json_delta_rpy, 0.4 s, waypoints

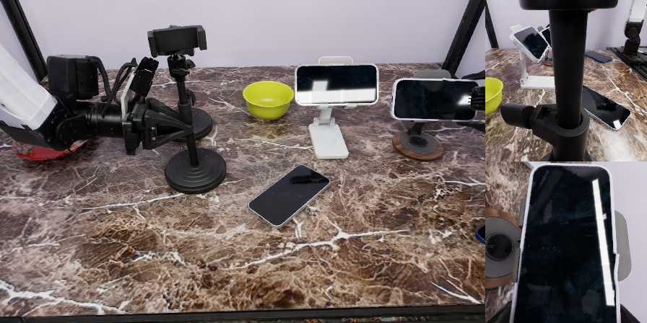R 370 -389 104, 70 57 -43, 54 -4 84, 76. L 313 122 103, -1 -99 -12, -100 1 3, 16. Camera -157 32 435, 75 -1 -66, -2 -100 -1

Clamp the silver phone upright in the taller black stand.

{"right": {"position": {"x": -3.0, "y": 0.1, "z": 0.1}, "rotation": {"roll": 0.0, "pitch": 0.5, "yaw": 0.0}, "grip": 1.00}, "left": {"position": {"x": -3.9, "y": 2.6, "z": 1.9}, "rotation": {"roll": -0.4, "pitch": 0.0, "yaw": 13.4}, "grip": 0.00}}
